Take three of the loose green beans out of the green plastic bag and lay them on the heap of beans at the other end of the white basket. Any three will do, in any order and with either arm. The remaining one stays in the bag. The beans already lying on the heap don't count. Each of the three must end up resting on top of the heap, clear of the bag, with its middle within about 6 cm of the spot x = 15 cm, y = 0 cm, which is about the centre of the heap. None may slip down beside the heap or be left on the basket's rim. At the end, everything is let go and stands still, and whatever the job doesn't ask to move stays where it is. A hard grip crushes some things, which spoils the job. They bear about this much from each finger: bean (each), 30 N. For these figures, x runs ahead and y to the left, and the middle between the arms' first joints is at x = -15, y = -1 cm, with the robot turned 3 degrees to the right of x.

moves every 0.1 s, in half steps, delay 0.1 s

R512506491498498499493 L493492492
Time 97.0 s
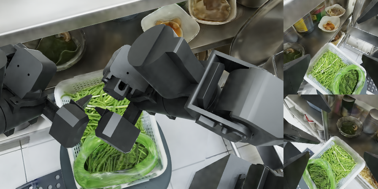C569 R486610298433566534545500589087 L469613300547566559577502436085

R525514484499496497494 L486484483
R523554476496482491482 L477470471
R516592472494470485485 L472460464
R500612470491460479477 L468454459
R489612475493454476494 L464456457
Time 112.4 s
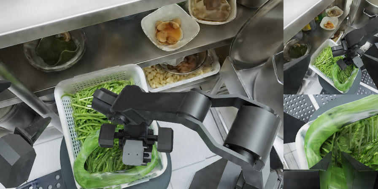C569 R494691283502597474400504508013 L458598285547566558577502436085

R500520500
R500518500
R499512502
R500510500
R500506500500500500492
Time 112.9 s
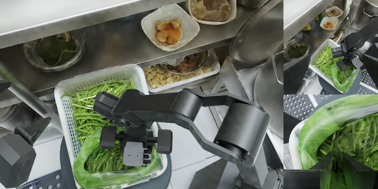C569 R494695283502597474400504508013 L458598285547566558577502436085

R500502500500500500492
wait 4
R503500499
R503496499
R503484499
R503472499
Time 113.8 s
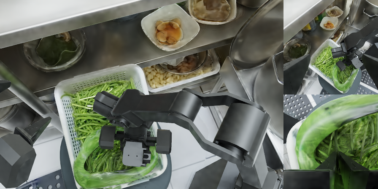C569 R493695283501597474400503508003 L458598285547566558577502436085

R500462500
R497460501
R497476501
R497490501
hold
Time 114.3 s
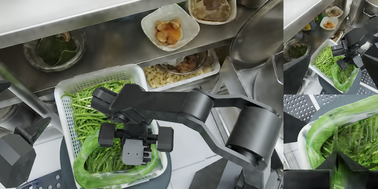C569 R494689283503597474400505508003 L458598285547566558577502436085

hold
R497478505500504500500
R497458510500508500500
R482444531499536502500
R471442552499562502500
R459456566500580500500
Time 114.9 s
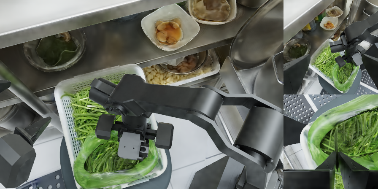C569 R492681287499597474403505523003 L458598285547566558577502436085

R452474569500584500500
R449490570500586500500
R447498571500588500500
R446506568500586500500
R443512569500584500500
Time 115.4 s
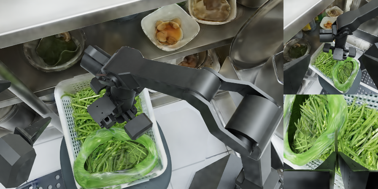C569 R480677305483597483444505583003 L458598285547566558577502436085

R451522560500570500500
R460528551500556500500
R477528533500534500500
R487524520500518500500
R495514509500506500500
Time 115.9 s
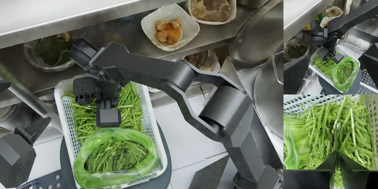C569 R471684317479598494490504599003 L458598285547566558577502436085

R498504503
hold
hold
hold
R501498503500500500512
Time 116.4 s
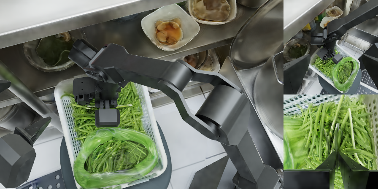C569 R471685317479598494491504600003 L458598285547566558577502436085

R500498500500500500512
R504474497501500503513
R508452493
R528432479501500507531
R545424465499500513527
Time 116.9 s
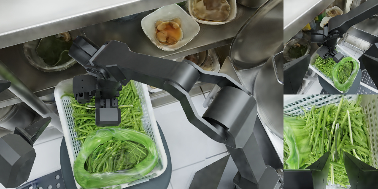C569 R473679316477597495491503600027 L458598285547566558577502436085

R544446467498500512527
R530468475498500508509
R514488487500500504507
R505496496
hold
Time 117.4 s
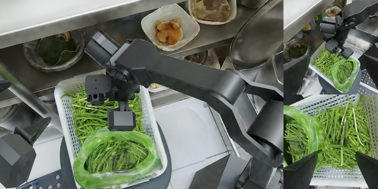C569 R480669311470595494492503600060 L458598285547566558577502436085

hold
hold
hold
hold
hold
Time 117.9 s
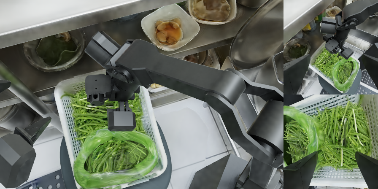C569 R480669311470595495492503600060 L458598285547566558577502436085

hold
hold
hold
hold
hold
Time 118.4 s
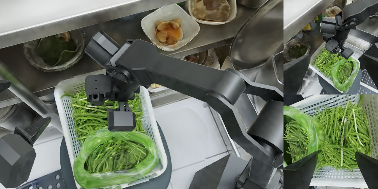C569 R480669311470595495492503600060 L458598285547566558577502436085

hold
hold
hold
hold
hold
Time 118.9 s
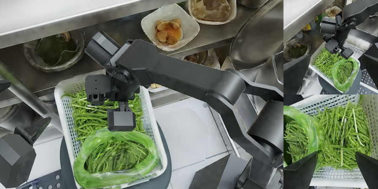C569 R480669311470595495492503600060 L458598285547566558577502436085

done
